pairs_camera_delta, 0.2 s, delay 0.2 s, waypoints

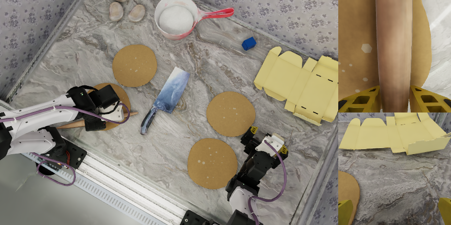R 340 89 997, 55 -60 58, 80 57 -18, 93. L -257 28 1057, -3 23 97, 19 96 -22, 28. Camera 1062, 0 -21 -98

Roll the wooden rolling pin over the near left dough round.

R: position x=+0 y=+0 z=+0 | L: position x=+4 y=+0 z=+2 rotation rx=+1.0 ry=+1.9 rz=-0.2 grip=-8
